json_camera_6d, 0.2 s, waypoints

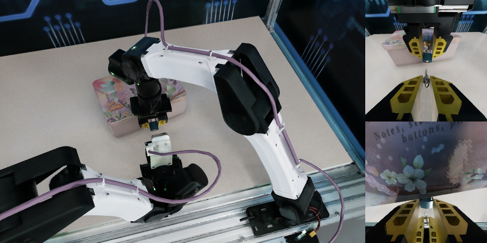R -83 8 751, 0 60 80, 98 -17 12, 23. L -69 69 720, -22 -63 75, 97 -20 13, 12. Camera 702, 0 -54 -84
{"right": {"position": [-0.083, 0.008, 0.751], "rotation": [-0.211, -0.781, 0.588, 0.977, -0.170, 0.125], "gripper": 0.023}, "left": {"position": [-0.069, 0.069, 0.720], "rotation": [-0.068, -0.756, -0.651, 0.973, -0.195, 0.125], "gripper": 0.012}}

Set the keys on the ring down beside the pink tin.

{"right": {"position": [-0.085, 0.010, 0.748], "rotation": [-0.214, -0.773, 0.597, 0.977, -0.165, 0.136], "gripper": 0.000}, "left": {"position": [-0.064, 0.067, 0.721], "rotation": [-0.083, -0.759, -0.646, 0.975, -0.197, 0.106], "gripper": 0.000}}
